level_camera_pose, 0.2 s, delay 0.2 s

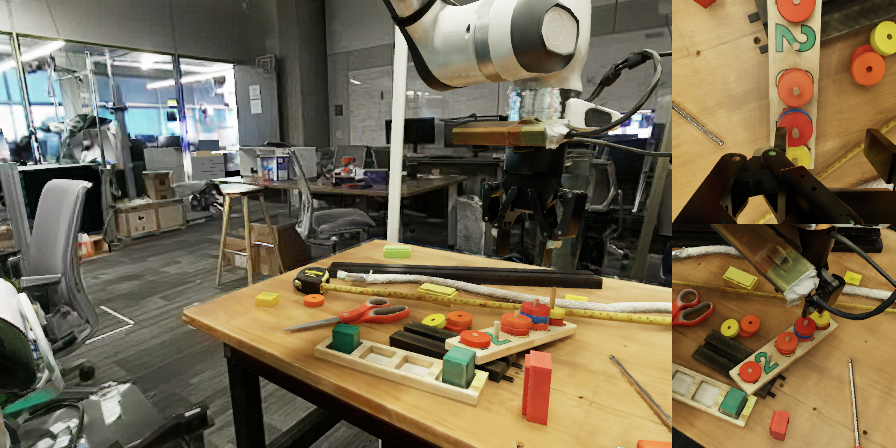R 251 176 560, -10 99 -7, -51 1 86, 56. Camera 298, -1 22 98, 100 3 0
R563544390490599493449501586056

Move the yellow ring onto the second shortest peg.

R573558392493599492447503585056
